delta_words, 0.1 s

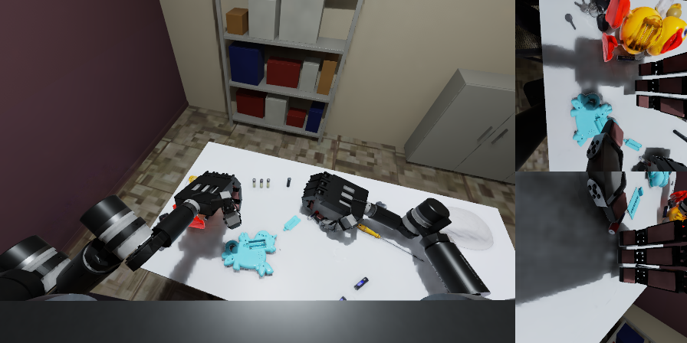R 201 722 409, -86 33 -38, -39 4 92, 36, tips -22 93 159, -32 127 155, -38 150 133, -35 168 107. L -80 628 333, 90 43 7, 36 -66 -66, 76, tips -26 -97 158, -9 -176 184, -16 -198 159, -12 -215 128. Base. Camera 738, 0 77 64, 100 0 0

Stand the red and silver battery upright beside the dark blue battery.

R down 3 away 1 tipaway 0 close 1t499500499i502499499m501500500r500500500 L right 0t500500500i500500500m501499500r500500500 B500500500
